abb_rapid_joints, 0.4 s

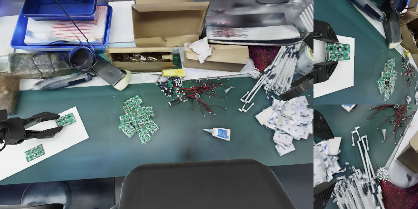R joints -48 -85 55 -103 -38 71 64, 336 -474 99, -13 24 -96, 54 -79 -28, 91. L joints 13 90 -42 -77 54 -38 -48, 290 416 25, 27 -69 -67, -92 -39 3, 43. Camera 140 29 777, 26 -2 -97, -6 -100 0
T_ROB_R: MoveAbsJ [-48.2,-85.2,54.9,-103.0,-37.6,71.3,64.0], vmax, fine, tool0;
T_ROB_R: g_MoveTo 90.8;
T_ROB_L: MoveAbsJ [12.7,90.1,-42.0,-76.5,53.9,-38.0,-47.7], vmax, fine, tool0;
T_ROB_L: g_MoveTo 43.2;

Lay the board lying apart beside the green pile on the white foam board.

T_ROB_R: MoveAbsJ [-46.5,-79.2,59.7,-98.1,-2.3,69.4,90.5], vmax, fine, tool0;
T_ROB_R: g_MoveTo 91.2;
T_ROB_L: MoveAbsJ [12.2,89.1,-41.4,-75.7,53.1,-37.7,-47.9], vmax, fine, tool0;
T_ROB_L: g_MoveTo 63.3;
